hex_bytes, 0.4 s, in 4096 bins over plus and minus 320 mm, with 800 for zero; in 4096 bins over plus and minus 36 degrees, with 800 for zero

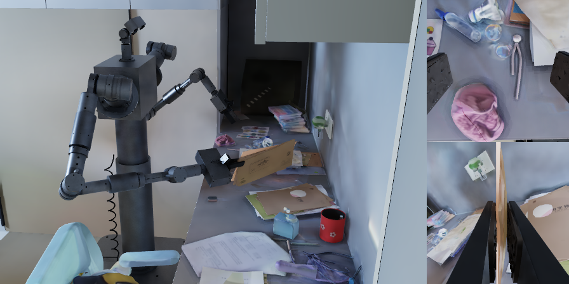R 104 676 1620, 87 4 49, 41 48 -78, 7. L 104 697 2271, 59 81 -8, -13 0 -99, 78. Camera 860, 0 34 94, 100 0 0

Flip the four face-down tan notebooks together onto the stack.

7E69A78B6630862E89FFF800800800800800800000
